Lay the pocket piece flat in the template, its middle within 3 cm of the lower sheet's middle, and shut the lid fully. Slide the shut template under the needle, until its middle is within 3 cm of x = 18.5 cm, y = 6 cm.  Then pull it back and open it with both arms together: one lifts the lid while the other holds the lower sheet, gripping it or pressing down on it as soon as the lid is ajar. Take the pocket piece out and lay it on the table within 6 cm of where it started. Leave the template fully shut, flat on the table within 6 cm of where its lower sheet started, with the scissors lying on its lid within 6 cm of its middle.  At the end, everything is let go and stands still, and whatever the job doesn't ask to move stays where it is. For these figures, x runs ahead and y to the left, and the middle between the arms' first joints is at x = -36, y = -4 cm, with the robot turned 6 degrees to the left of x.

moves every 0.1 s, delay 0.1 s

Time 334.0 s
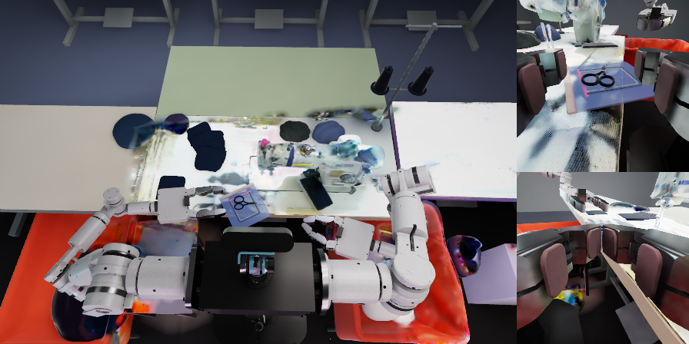C562 R547822356410517539540500592017e619750368 L456829387598514512512499401102e322781304

L495497501501501500500
L495497500500502500500e496494507
L496497500e496493508
L497498500
L497499499501501500500
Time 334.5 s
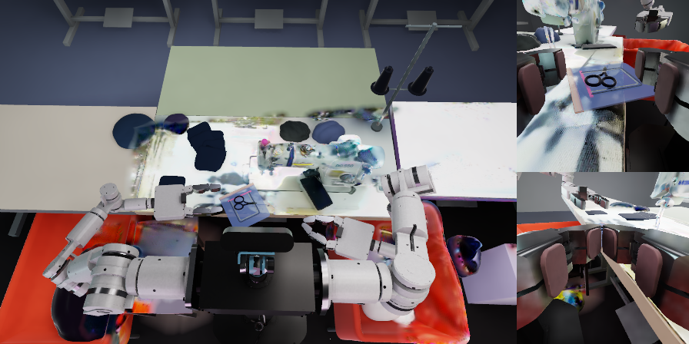C562 R547822356410517539540500592017e619750368 L453826389598514510510499401100e321780307

L497498500
L497498501
L498498500
L498498500500501500500
L498499500e498495506
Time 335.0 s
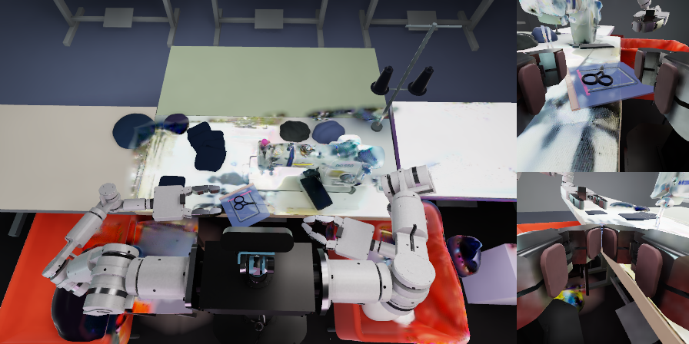C562 R547822356410517539540500592017e619750368 L452827387599514508508499400102e320779307

L499498500
L498499499
L498499500500501500500
L498499500
L498498501
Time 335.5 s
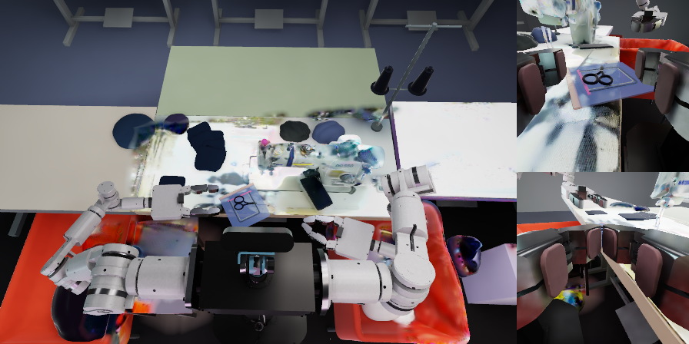C562 R547822356410517539540500592017e619750368 L451826388599514507508499400100e320778309

L498498500500501500500
L498498500
L499498500
hold
hold
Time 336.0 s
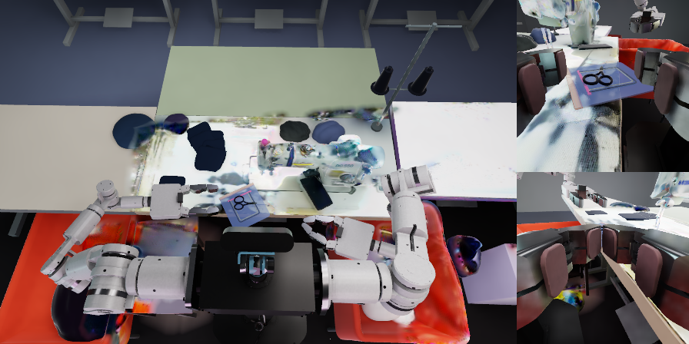C562 R547822356410517539540500592017e619750368 L450826388599514507507500400102e320777309

hold
hold
hold
hold
hold
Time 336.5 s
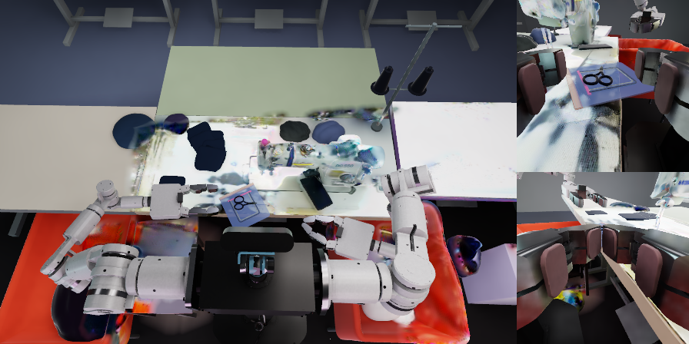C562 R547822356410517539540500592017e619750368 L450825388599514506507500400100e320777309

hold
hold
hold
hold
hold
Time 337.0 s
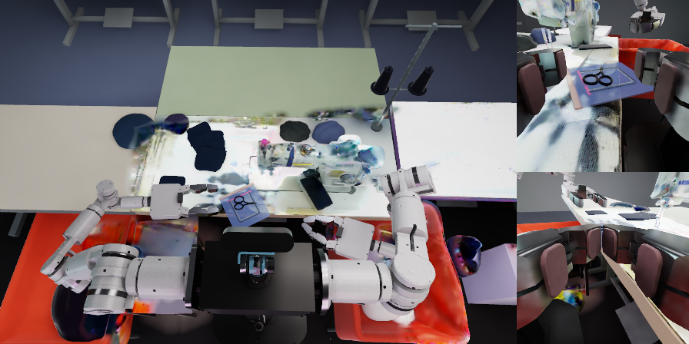C562 R547822356410517539540500592017e619750368 L450825388599514506507500400102e320777309

hold
hold
hold
hold
hold
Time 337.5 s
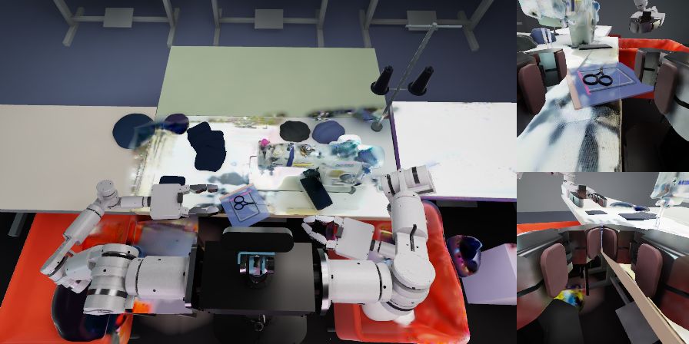C562 R547822356410517539540500592017e619750368 L450825388599514506507500400100e320777309

hold
hold
hold
hold
hold
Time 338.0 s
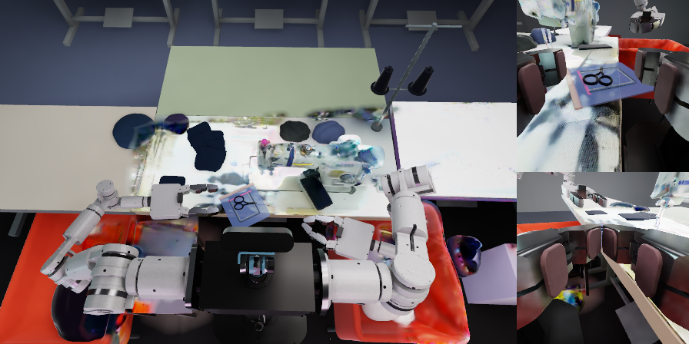C562 R547822356410517539540500592017e619750368 L450825388599514506507500400102e320777309

hold
hold
hold
hold
hold
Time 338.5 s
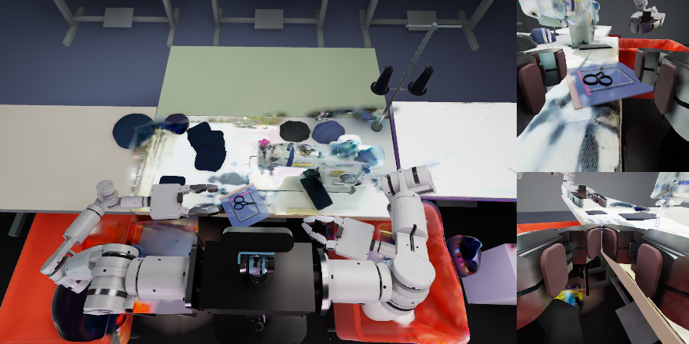C562 R547822356410517539540500592017e619750368 L450825388599514506507500400101e320777309

hold
hold
hold
hold
hold
